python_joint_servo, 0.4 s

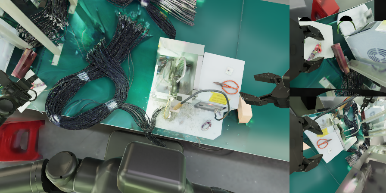R joints 92 -84 -110 -120 -59 53 55, 428 -341 255, 32 50 -80, 84 -54 0, 90. L joints 113 65 82 -108 131 8 38, 287 690 27, 29 41 -86, 82 -57 0, 78. Camera 155 27 992, 19 4 -98, 20 -98 0
right.servo_j([1.603, -1.463, -1.927, -2.099, -1.022, 0.918, 0.966])
right.gripper.move(0.090)
left.servo_j([1.976, 1.140, 1.435, -1.893, 2.279, 0.140, 0.660])
left.gripper.move(0.078)

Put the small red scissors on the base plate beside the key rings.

left.servo_j([1.977, 1.149, 1.420, -1.887, 2.274, 0.127, 0.657])
